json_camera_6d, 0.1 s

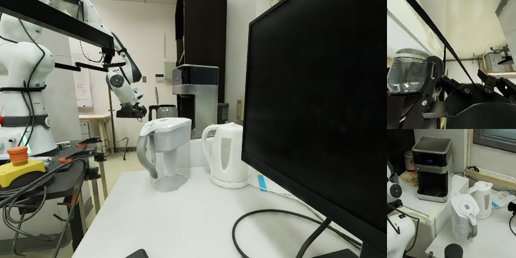R -373 -87 1138, -2 44 90, -100 0 -2, 88. Camera 221, 0 -98 -19
{"arm": {"position": [-0.373, -0.087, 1.138], "rotation": [0.012, 0.898, -0.441, -1.000, 0.003, -0.022], "gripper": 0.088}}

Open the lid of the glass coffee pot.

{"arm": {"position": [-0.369, -0.062, 1.166], "rotation": [0.016, 0.890, -0.455, -1.000, 0.006, -0.022], "gripper": 0.088}}
